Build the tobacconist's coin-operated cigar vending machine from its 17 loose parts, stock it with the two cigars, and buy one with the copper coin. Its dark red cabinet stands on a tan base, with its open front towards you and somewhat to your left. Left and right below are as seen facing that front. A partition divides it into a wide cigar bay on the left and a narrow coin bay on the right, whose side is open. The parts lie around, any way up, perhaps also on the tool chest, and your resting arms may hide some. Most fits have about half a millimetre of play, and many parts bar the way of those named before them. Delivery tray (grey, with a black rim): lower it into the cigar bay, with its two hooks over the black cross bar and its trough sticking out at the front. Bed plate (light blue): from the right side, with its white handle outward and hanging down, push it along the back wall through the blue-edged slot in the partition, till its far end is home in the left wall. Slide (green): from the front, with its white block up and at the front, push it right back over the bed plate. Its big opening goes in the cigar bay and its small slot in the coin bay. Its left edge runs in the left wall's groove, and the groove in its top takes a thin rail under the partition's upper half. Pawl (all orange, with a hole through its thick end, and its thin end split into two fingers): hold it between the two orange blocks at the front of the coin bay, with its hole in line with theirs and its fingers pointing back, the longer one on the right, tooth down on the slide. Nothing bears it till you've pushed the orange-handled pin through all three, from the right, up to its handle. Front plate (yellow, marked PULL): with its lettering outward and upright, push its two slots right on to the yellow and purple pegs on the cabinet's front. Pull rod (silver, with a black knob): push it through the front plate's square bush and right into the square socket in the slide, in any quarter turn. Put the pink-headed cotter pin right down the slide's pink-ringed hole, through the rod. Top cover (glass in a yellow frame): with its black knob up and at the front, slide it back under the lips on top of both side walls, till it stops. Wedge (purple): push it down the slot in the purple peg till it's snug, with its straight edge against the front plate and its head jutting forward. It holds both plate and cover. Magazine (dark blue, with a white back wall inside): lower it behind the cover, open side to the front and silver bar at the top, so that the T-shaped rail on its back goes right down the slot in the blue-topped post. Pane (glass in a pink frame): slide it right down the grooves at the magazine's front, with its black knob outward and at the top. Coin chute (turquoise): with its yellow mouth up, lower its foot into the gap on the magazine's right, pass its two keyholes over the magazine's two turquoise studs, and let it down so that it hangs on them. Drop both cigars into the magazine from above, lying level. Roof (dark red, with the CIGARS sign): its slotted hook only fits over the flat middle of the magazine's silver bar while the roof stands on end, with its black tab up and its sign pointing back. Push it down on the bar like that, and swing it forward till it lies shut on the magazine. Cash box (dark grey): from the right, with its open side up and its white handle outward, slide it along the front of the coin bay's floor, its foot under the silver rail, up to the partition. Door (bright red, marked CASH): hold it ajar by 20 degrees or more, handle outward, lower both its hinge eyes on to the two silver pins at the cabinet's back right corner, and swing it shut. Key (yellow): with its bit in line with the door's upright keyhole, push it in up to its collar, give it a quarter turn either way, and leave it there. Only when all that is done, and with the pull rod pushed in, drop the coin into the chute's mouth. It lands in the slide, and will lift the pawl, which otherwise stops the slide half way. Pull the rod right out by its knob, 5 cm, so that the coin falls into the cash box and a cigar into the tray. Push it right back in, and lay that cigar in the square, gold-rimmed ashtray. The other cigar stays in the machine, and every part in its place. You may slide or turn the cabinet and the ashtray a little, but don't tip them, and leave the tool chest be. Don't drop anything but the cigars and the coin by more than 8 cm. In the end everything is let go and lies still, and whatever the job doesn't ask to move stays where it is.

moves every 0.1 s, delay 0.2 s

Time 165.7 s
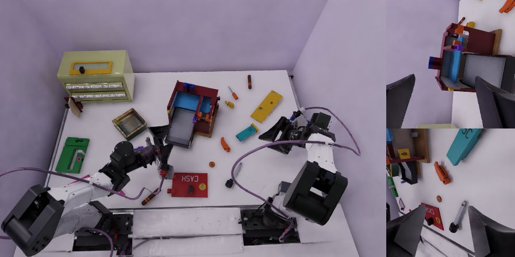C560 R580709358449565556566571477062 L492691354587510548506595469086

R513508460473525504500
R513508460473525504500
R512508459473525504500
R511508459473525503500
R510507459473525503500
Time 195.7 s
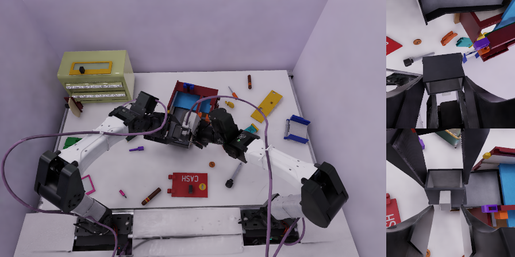C560 R503695358421548539530473592038 L494698362548583529522457588054

R501502500499500499475
R501502500500500499488
R501502500500500499488
R501502500500500499488
R501502500
R501502500
R501502500
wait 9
L500500500500500501514
L500500500500500501514
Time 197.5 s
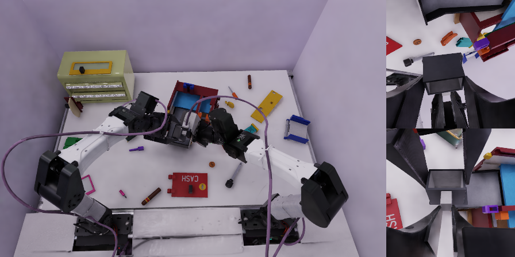C560 R503695358421548539529474592014 L494699362547583529521457588054

L500500500500500500513
R500497501
R499493502
R499492503502500502490
R498492502502500502490
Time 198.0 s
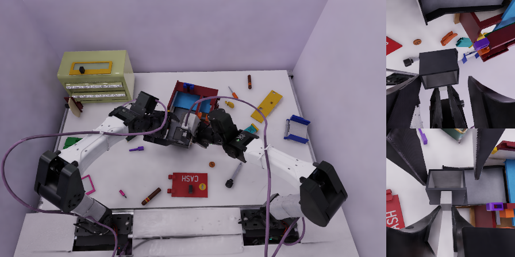C560 R504697357422551537528475593014 L494699362547583529521457588067

R498492502502500502490 L496493498
R498492501502500502490 L491486496
R498493502 L488479493
R499493502 L486472493
R499493502 L485467493
R499494502 L484469493
R499495501 L488479493
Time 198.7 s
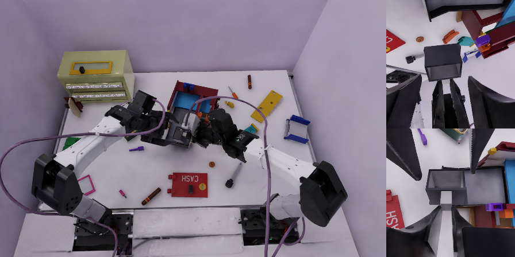C560 R503697358422550538528475593014 L492695360547584529521458588067

R499496501 L492488494
R499497501 L496494496
R500498500 L498495498
L499494499
L499494500
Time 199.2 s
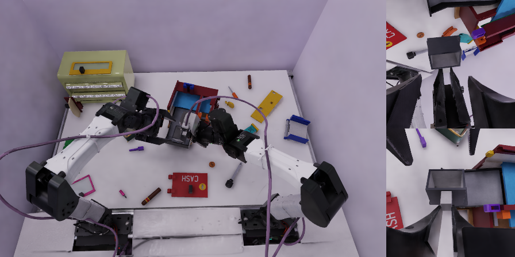C560 R503696358422549538529474592014 L489690358546584529521458588067

L500494500
L500495500
L501497500
L500498500
hold
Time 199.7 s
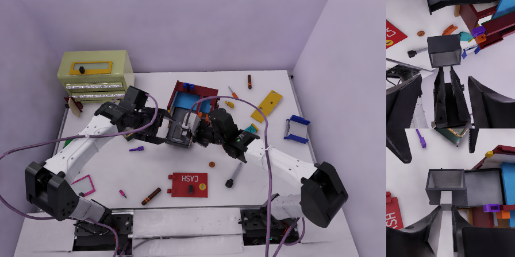C560 R503696358422549538529474592014 L489689358547583529522457588067

hold
hold
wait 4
R509504496498498501490 L500500502505503503520
R518506491496496503490 L500501503511507505520
R525508486494494505490 L499501504516511508515
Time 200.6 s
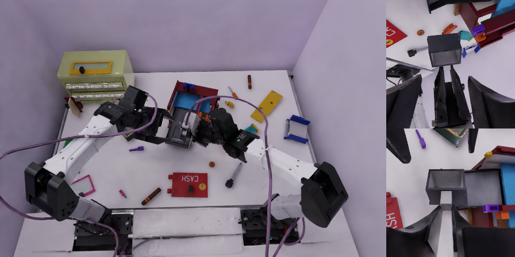C560 R503695358421548539529474592014 L488688358548583529522457587069

R531515481492493504490 L499502505520514509500
R530522480491492503490 L499506504522515511500
R528525480491491503490 L499510503522516512500
R528526481491491503490 L500512503523517513500
R528526482492492503490 L500510505524517513500
